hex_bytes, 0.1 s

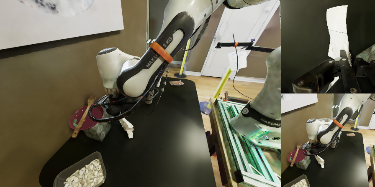R -121 417 351, -2 100 2, -84 0 -55, 9. Camera 572, -2 60 80, 100 3 0

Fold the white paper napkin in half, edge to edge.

7FE75C7D6800800800FFF
